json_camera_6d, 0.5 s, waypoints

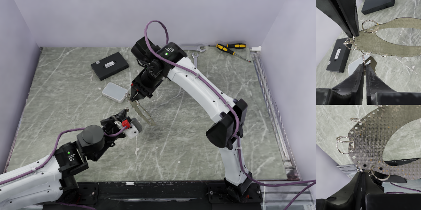R -83 -28 846, -38 33 86, 75 66 8, 2. L -116 27 832, 53 -64 56, 59 75 30, 3. Camera 952, 3 -51 -86
{"right": {"position": [-0.083, -0.028, 0.846], "rotation": [0.538, -0.677, 0.502, 0.750, 0.656, 0.080], "gripper": 0.002}, "left": {"position": [-0.116, 0.027, 0.832], "rotation": [0.608, -0.171, -0.775, 0.589, 0.751, 0.297], "gripper": 0.003}}

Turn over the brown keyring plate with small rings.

{"right": {"position": [-0.068, -0.027, 0.854], "rotation": [0.599, -0.653, 0.464, 0.727, 0.686, 0.029], "gripper": 0.000}, "left": {"position": [-0.104, 0.019, 0.839], "rotation": [0.600, -0.149, -0.786, 0.594, 0.741, 0.313], "gripper": 0.000}}
